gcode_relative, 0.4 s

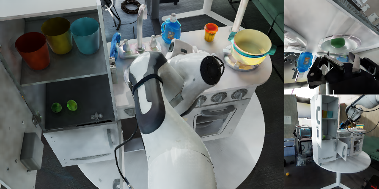R 714 -287 474, 72 12 -69, -18 98 -1, 81. Camera 151 -1 1200, 54 -25 -81, -44 -90 -1

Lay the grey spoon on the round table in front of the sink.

G91 G1 X-54.1 Y10.8 Z8.1 A1.2 B-4.1 C-0.7 S81.0
